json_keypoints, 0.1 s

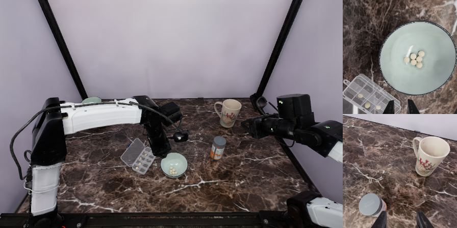R 278 -291 218, 76 31 -57, 37 -93 -1, 37. L 218 37 108, 4 -15 -99, -94 -33 1, 17. Camera -176 -1 655, 76 0 -65, 0 -100 -1
{"right": {"points": [186.2, -328.0, 286.3, 267.5, -264.8, 218.4, 288.3, -317.8, 217.8]}, "left": {"points": [214.0, 54.0, 226.8, 200.8, 30.3, 108.5, 236.1, 42.8, 108.0]}}

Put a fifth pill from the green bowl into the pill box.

{"right": {"points": [186.1, -327.9, 286.2, 267.6, -265.1, 218.3, 288.1, -317.4, 217.8]}, "left": {"points": [195.2, 21.2, 215.0, 193.0, -11.5, 98.0, 225.2, 8.2, 98.0]}}
